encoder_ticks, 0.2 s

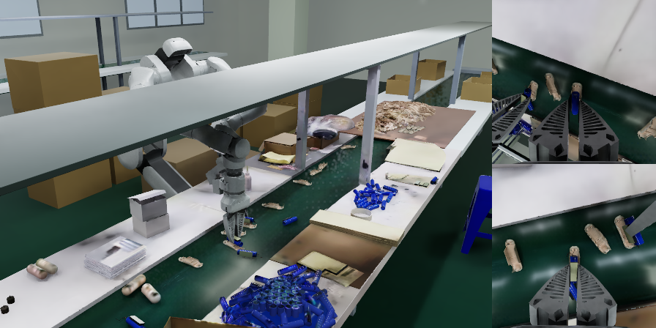R joints 33 -47 -98 -59 -27 63 58, 543 -328 42, 0 -1 -100, 21 98 -1, 16. L joints -22 7 103 -101 41 32 -73, 476 -173 46, 46 -15 -88, -24 93 -28, 23. Camera 1361 -1474 828, -52 78 -34, 83 56 0
2420,1512,934,1382,1744,2762,2705,16,1794,2123,3225,898,2512,2411,1218,23

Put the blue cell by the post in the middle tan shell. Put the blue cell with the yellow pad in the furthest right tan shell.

2419,1512,933,1382,1744,2766,2704,9,1793,2123,3226,898,2509,2414,1218,10
